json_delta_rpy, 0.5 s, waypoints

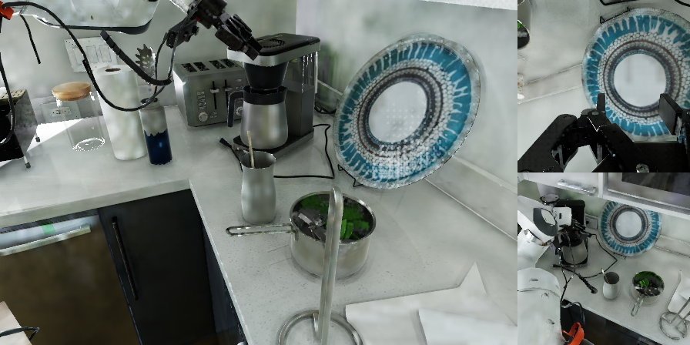R 780 20 361, 43 -62 -66, 85 52 6, 54. Camera 142 -562 545, 63 57 -52, 66 -75 -2

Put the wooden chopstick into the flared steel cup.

{"arm": {"position": {"x": 53.1, "y": 129.9, "z": 43.7}, "rotation": {"roll": -8.9, "pitch": -1.1, "yaw": 30.7}}}
